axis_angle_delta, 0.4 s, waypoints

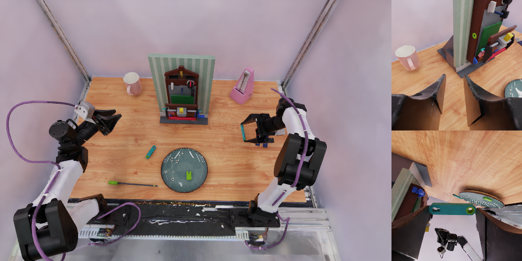R 336 -284 131, 19 47 -86, -94 -16 -29, 74. L 333 252 255, 80 -60 4, -60 -80 0, 29. Camera -120 -49 917, 50 -1 -86, 1 -100 2

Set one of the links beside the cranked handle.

right position: 3.8 7.7 2.7; rotation: 0.97 -0.23 0.10 23.2; gripper: 3.3
left position: 0.0 0.0 0.0; rotation: 0.23 -0.97 -0.01 0.1; gripper: 2.9
